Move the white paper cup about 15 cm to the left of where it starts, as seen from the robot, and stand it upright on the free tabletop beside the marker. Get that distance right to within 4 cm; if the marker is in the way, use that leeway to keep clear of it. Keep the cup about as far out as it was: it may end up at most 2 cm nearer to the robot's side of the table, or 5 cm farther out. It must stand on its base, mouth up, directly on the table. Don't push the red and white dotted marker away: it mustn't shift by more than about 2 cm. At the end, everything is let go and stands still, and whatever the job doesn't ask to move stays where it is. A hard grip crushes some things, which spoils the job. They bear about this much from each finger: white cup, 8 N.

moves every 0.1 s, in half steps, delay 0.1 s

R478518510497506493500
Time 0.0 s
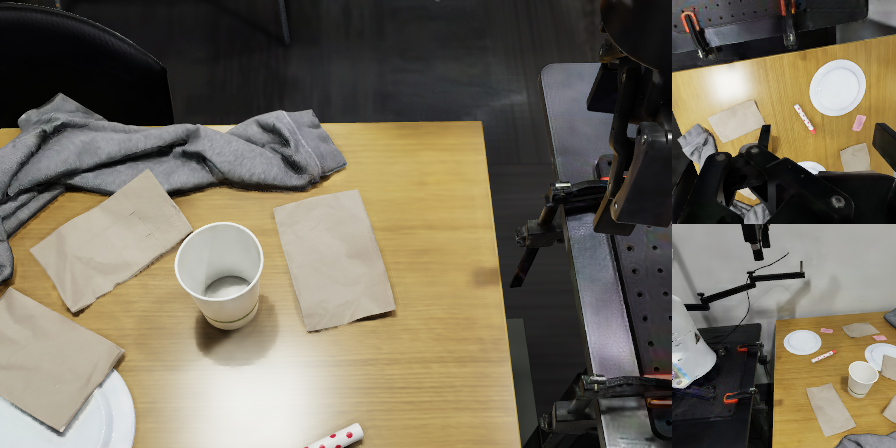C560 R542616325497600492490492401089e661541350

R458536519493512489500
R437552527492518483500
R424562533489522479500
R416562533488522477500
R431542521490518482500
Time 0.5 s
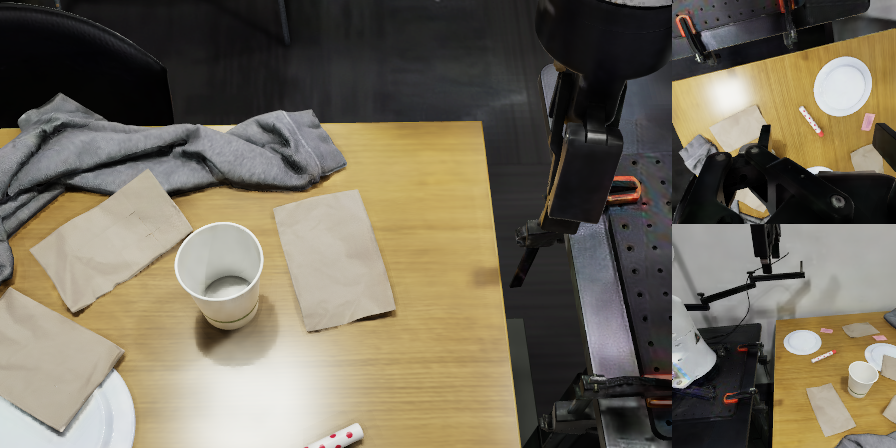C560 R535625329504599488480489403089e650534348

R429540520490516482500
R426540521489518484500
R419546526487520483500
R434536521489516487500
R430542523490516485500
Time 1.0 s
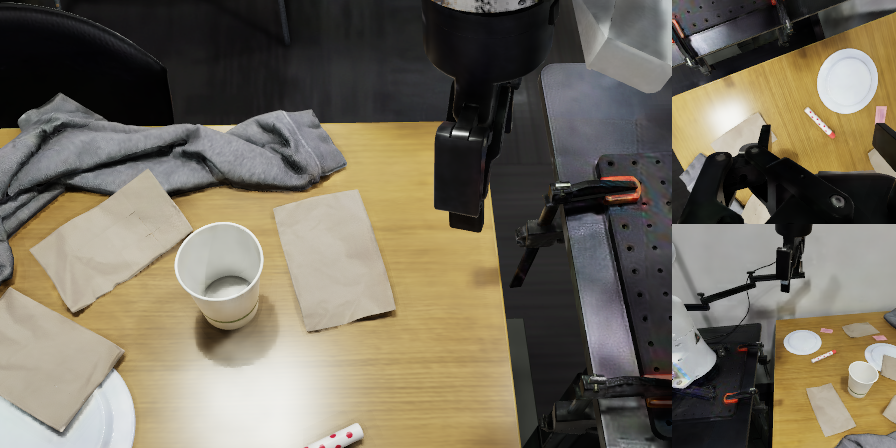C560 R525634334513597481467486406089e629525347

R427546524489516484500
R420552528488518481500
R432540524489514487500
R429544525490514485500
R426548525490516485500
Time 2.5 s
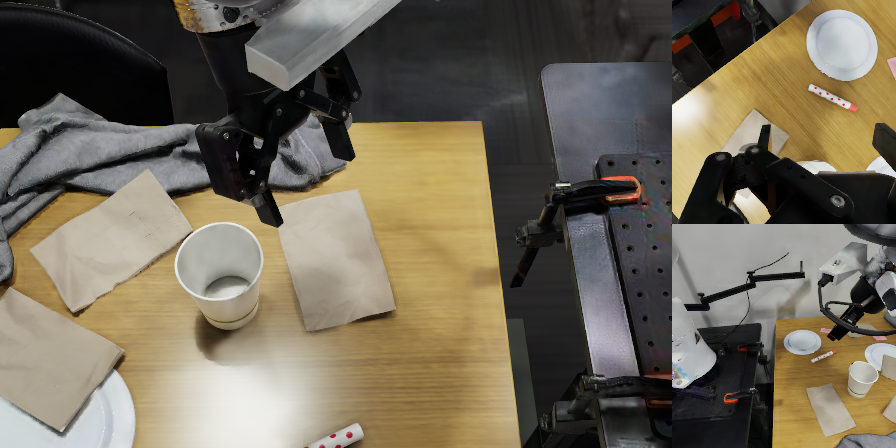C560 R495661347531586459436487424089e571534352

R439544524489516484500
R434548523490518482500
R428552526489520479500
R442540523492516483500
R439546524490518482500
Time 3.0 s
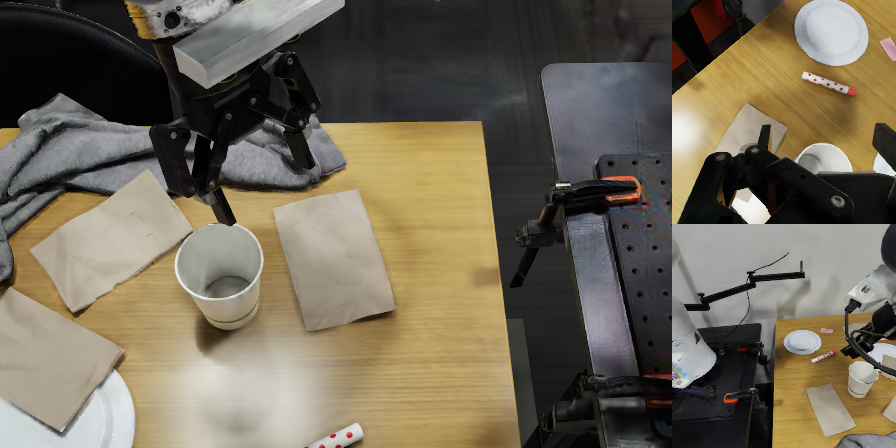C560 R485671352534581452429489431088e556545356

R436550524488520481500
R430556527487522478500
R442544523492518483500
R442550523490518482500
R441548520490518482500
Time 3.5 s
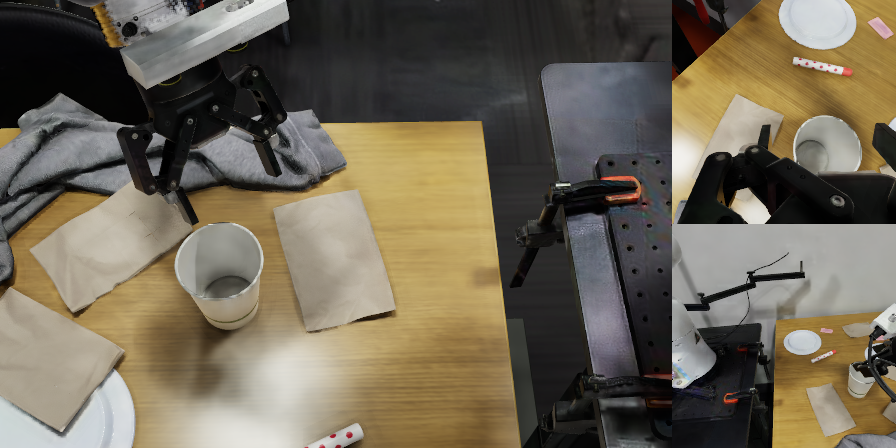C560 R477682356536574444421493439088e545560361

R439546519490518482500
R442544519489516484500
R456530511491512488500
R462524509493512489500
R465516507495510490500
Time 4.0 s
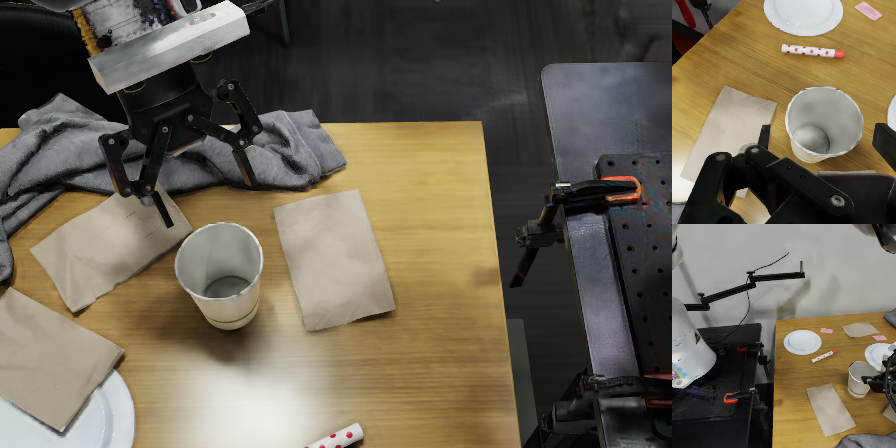C560 R471691360538569438416497446088e538575366

R466512505494510491500
R469510505495510492500
R474510505495510492500
R476508504495508492500
R479506504494508494500
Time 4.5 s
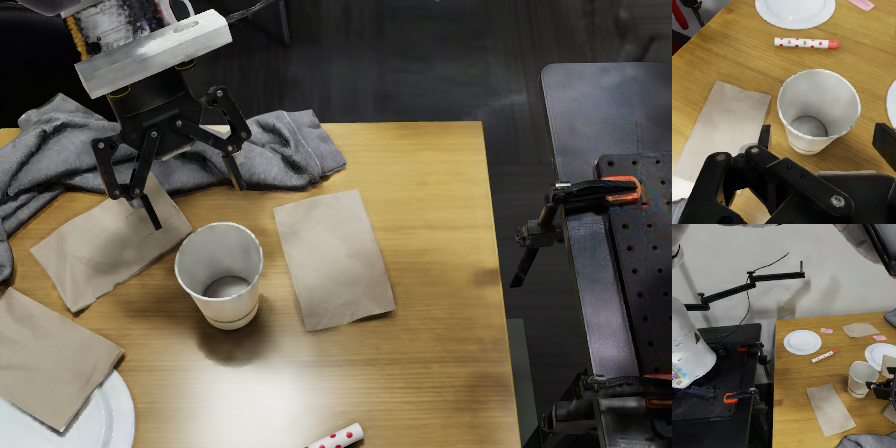C560 R468695361538567436414499449088e536583368

R477506503494508494500
R480502502494508494500
R484498500494508494500
R487492499496506495500
R488490497498504496500
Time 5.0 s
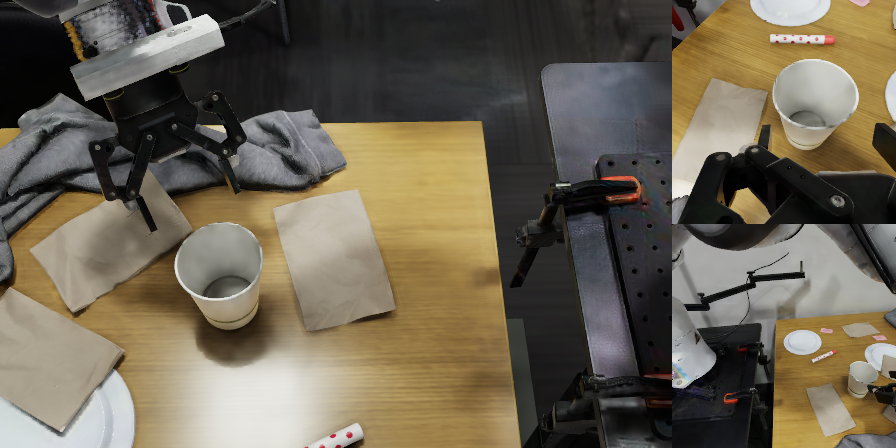C560 R466698362537565434413500451088e535587370

R488488497
R490486497
R492490498
R496494500
hold
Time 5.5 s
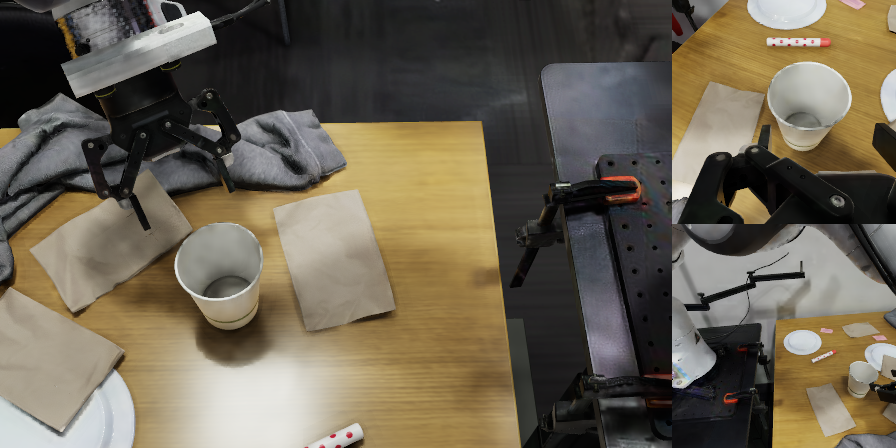C560 R465696361537564433412501452088e535589370

hold
hold
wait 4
R510524499
R519550495
R525564482
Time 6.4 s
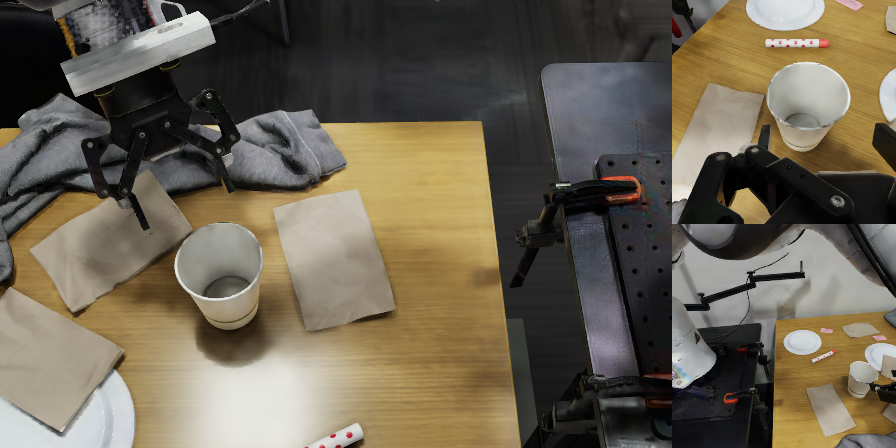C560 R465697361538563433412501452088e535590371

R526566473
R522558467
R518538474
R515528479501498505500
R513522482501498505500
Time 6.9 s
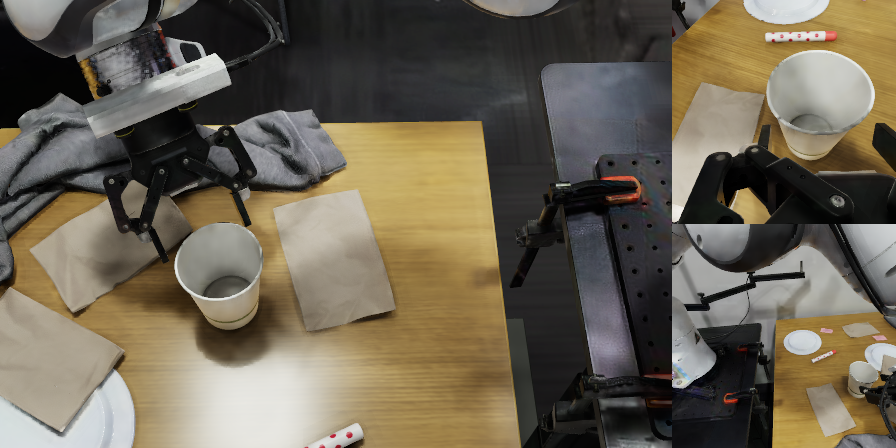C560 R469707356538562432412503453088e534592370

R515522483502498508500
R514522485502496508500
R517520484503496507500
R516516486503496507500
R516516486503496507500
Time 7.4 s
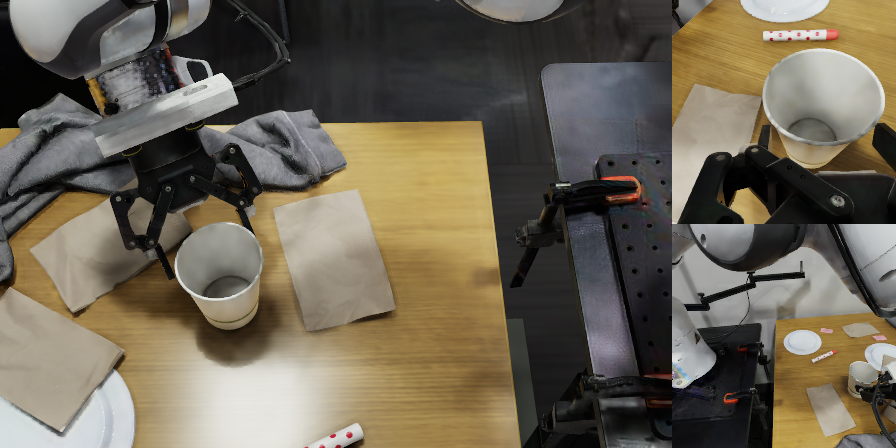C560 R470710354538562431411503454088e534592369

R514512488501496505500
R511508493501496505500
R509506496502498508500
R507506500502498508500
R509504501503496507500
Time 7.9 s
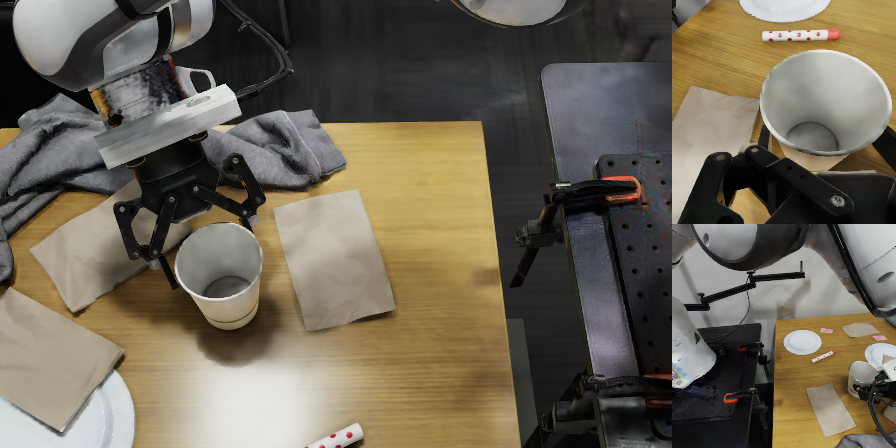C560 R471711352538562431411503454088e533592368

R509502501503496507500
R510500499502496504500
R510496499
R509496501
R507498504
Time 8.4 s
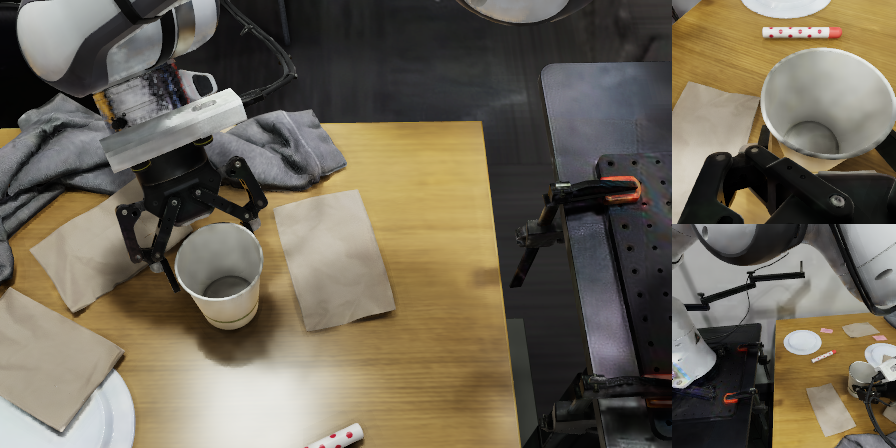C560 R471712351537563432412500452088e533591367

R504500505
R502502504
hold
hold
hold
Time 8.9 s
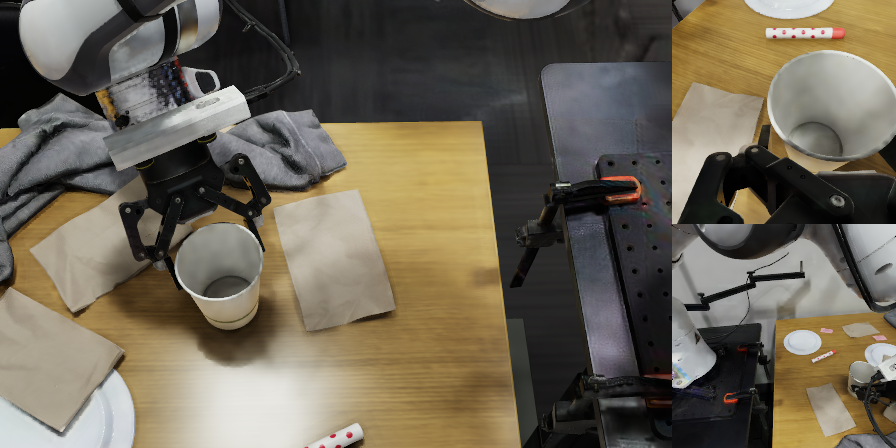C560 R472711352538564433412501452088e534590367

hold
R500502500500500500494
R501502503500500500494
R504496498
R507490492
R507480488
R508472486
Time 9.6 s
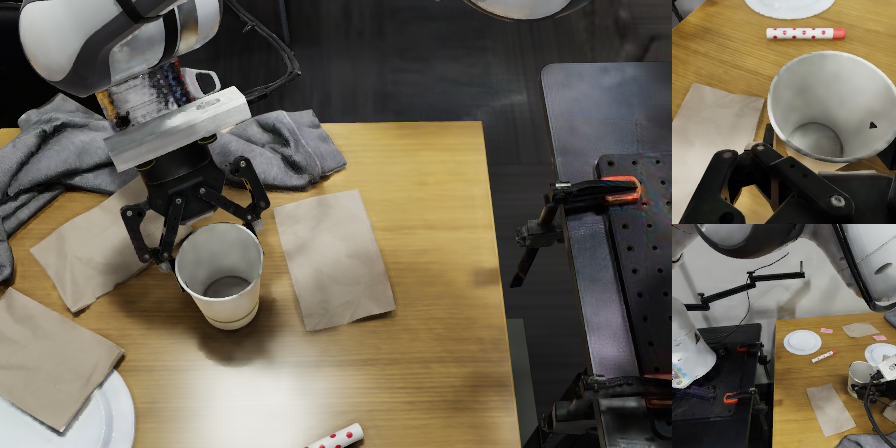C560 R472711351538564433412501452082e534588367

R505448480
R505428473
R505438477
R506454483
R506476490
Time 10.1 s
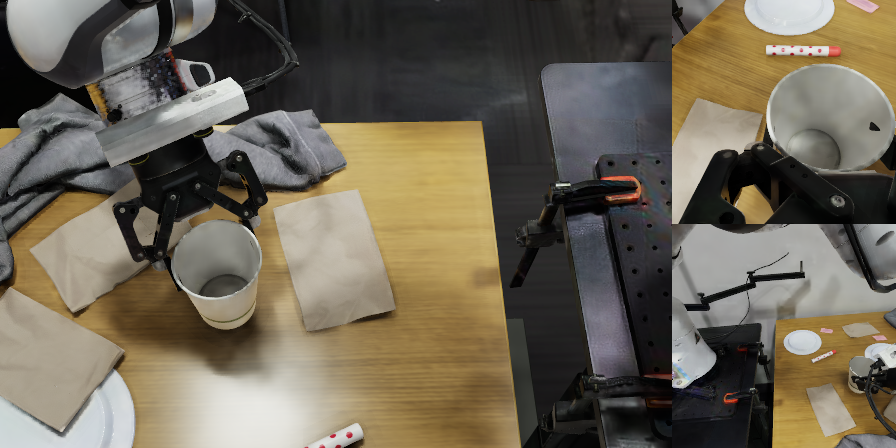C560 R472702348538564434413500450082e535583365

R506490494
R505496496
R502496497
R499494497
R497494498
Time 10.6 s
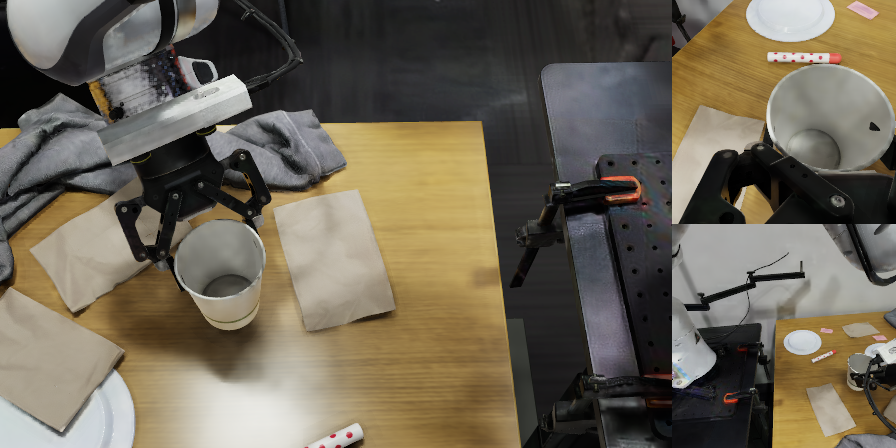C560 R473702348538564433413501451082e535580365

R497494498
R498496499
hold
hold
hold
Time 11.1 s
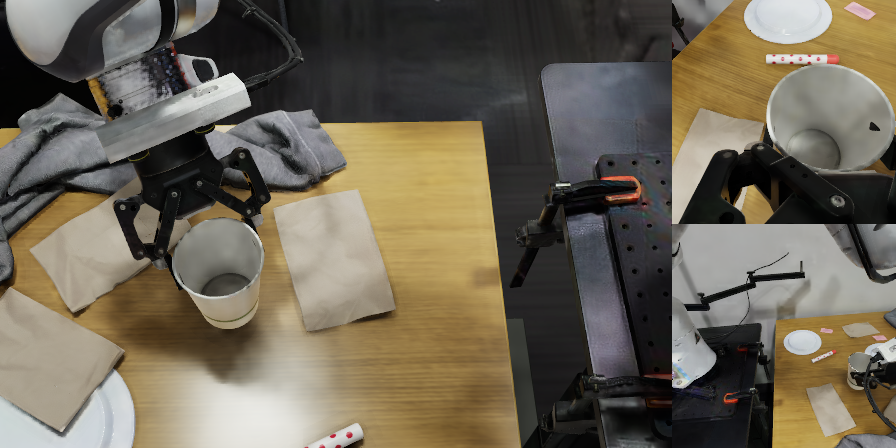C560 R473701348538564433412501452082e535579364

hold
R496500472
R494498445
R493498419
R494496405
R497496400
R500496430
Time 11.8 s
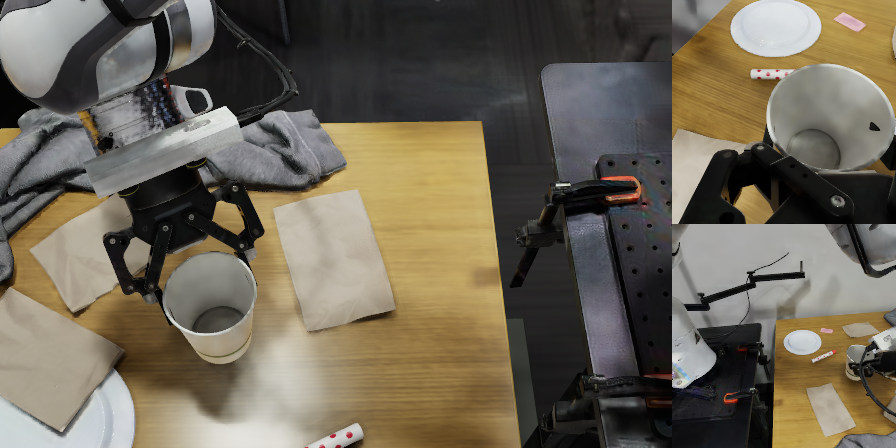C560 R472701334537563432412500453082e535578361

R501502433
R499506436
R497510432
R498510438
R498520454
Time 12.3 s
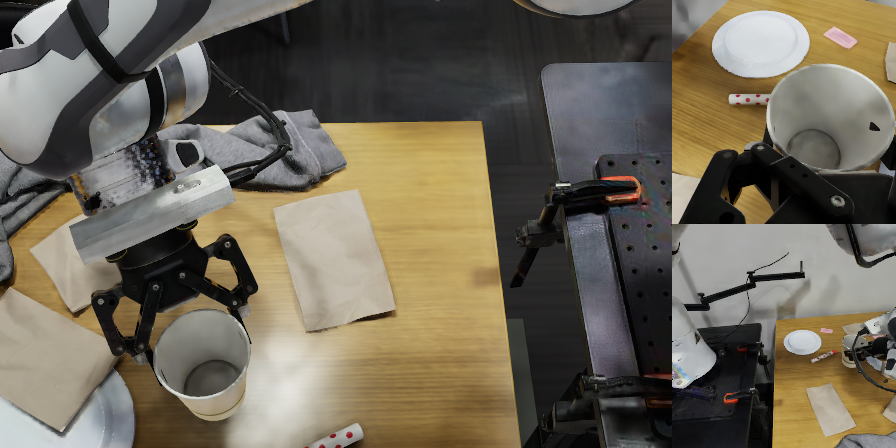C560 R471702321537563432412501452082e535577355

R497528470
R497534482
R496538488
R496534491
R495534492
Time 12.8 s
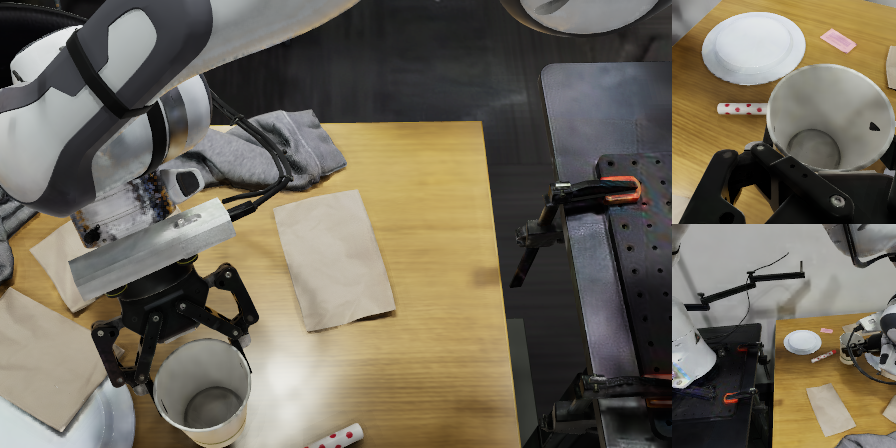C560 R472705317537564433412501453082e534578353

R492532493
R491534495
R489534495
R489534495
R487528494
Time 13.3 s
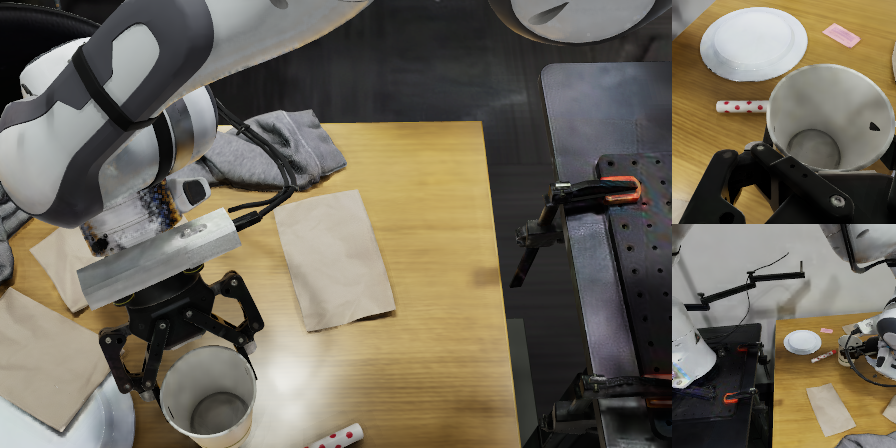C560 R473708317537564433412502453082e534579353

R484524495
R484520495
R484518495
R486518496
R486518496
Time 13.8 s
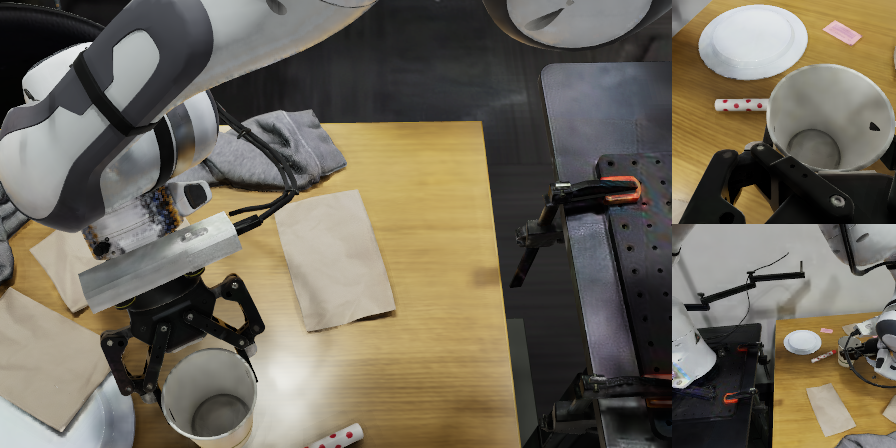C560 R472709316537564433412502453082e533581353

R489516495
R492512498
R496506500
hold
R502494501
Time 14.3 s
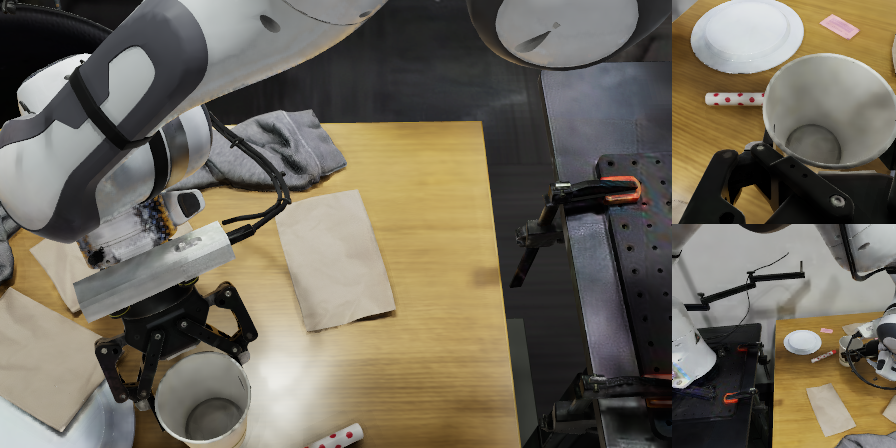C560 R470712316537564433412501453082e532584353

R503492502
R505492503
R505494503
R505496503
R505496503
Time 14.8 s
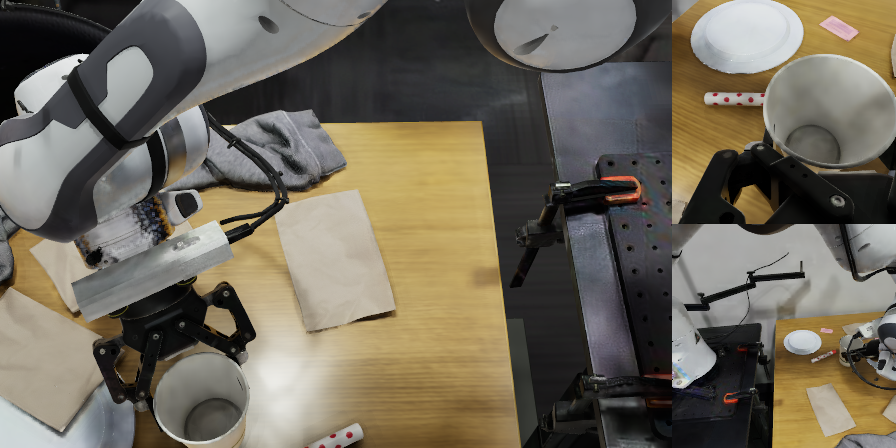C560 R471711316537564433412501452082e532584353

R503496502
R503496502
R502496501
R502496501
R503496499500500500506
R503496499500500500506
R503496499
hold
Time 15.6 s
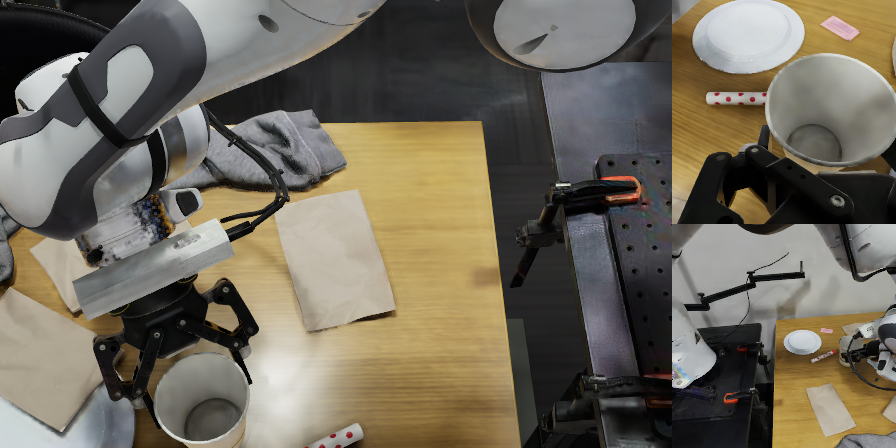C560 R471711316538564433412501452088e532584353

hold
hold
hold
hold
hold
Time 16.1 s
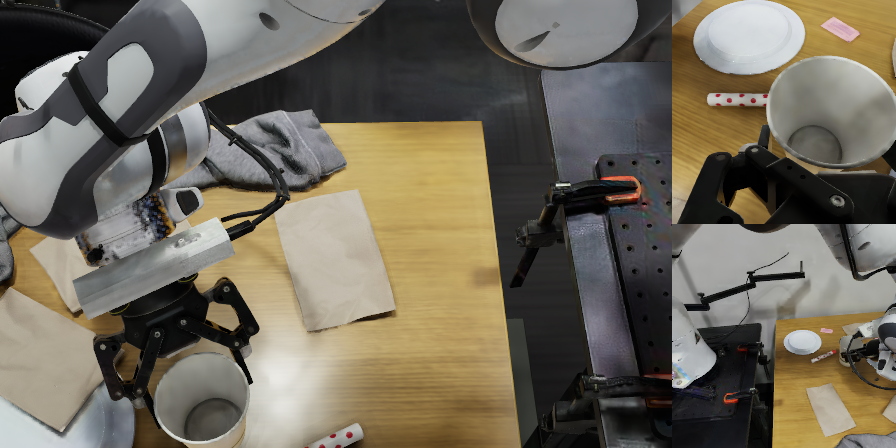C560 R471711316538564433412501452088e532583353

hold
R485478524
R473456549
R460430569
R453412581
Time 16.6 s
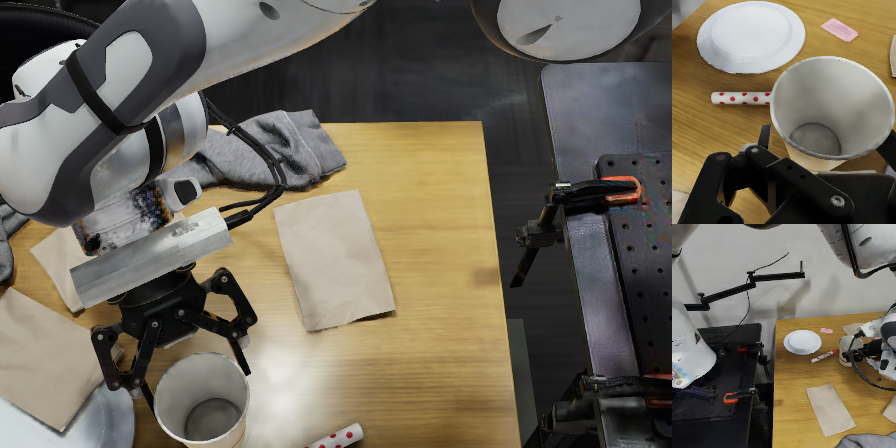C560 R469706320537564432412500452088e533581354

R461398572
R469390558
R482422534
R491458518505500496500
R498492508506500494500
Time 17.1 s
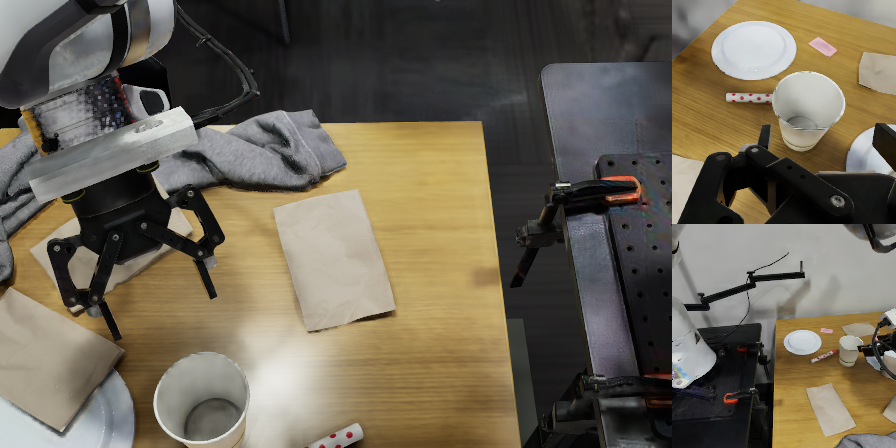C560 R463687330535563431412497452088e536575358

R504510505506500494500
R506514506507500492500
R503514507506500494500
R500510504505500496500
R497508501
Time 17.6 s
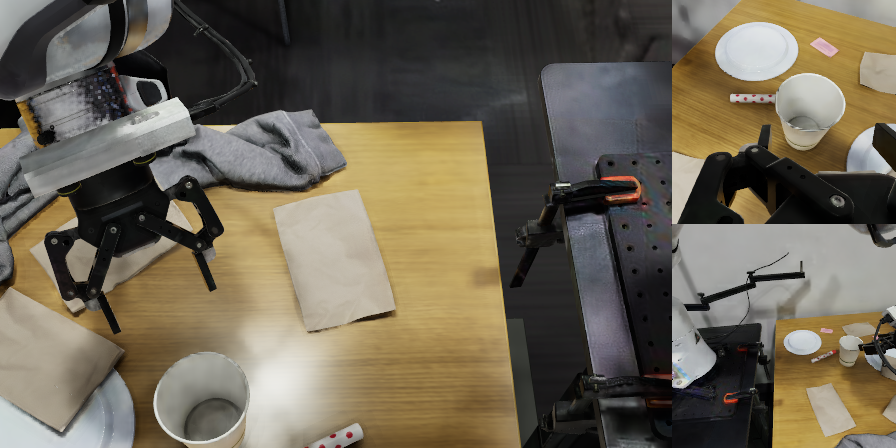C560 R464687330537564432412500452088e536574358

R494506499
R494506499
R491504499
R492502502
R492502502
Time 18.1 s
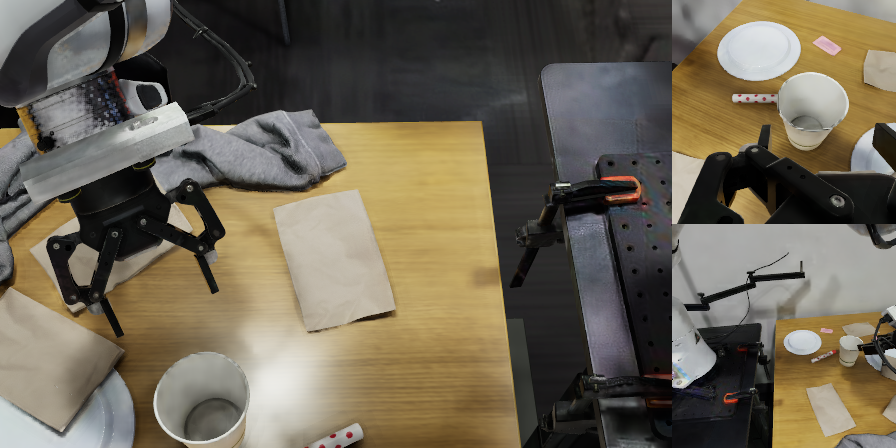C560 R464688330537564433412501452088e536575358

R495500501
hold
hold
hold
hold
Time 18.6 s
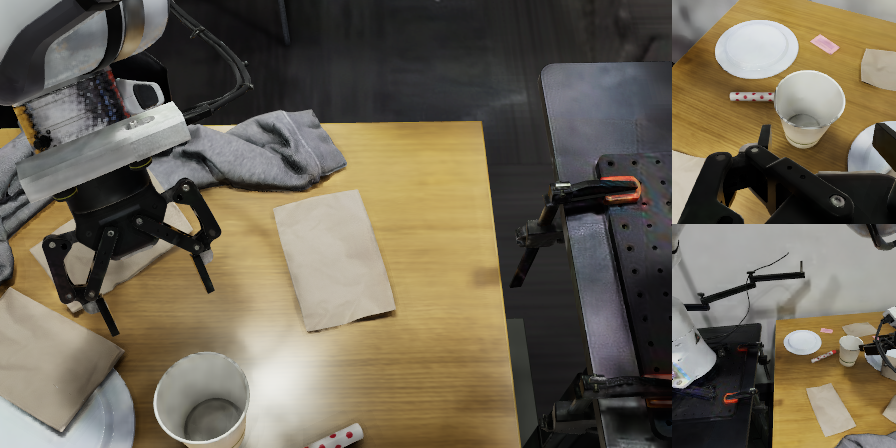C560 R463688330537564432412500452088e536576358

hold
hold
hold
hold
hold
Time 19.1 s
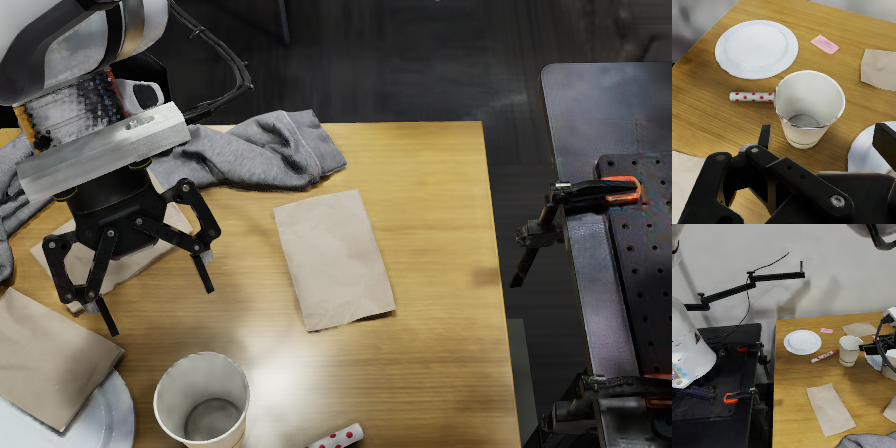C560 R463688330537564432412500452088e536576358

hold
hold
hold
hold
hold
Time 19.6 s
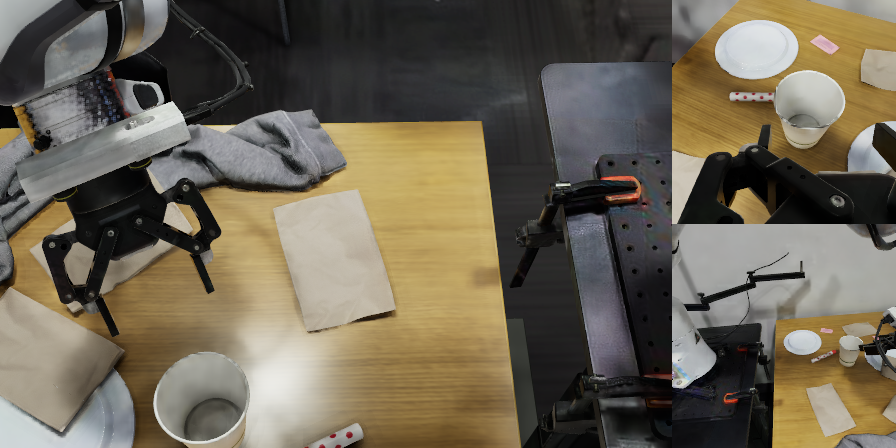C560 R463688330537564432412500452088e536576358

done
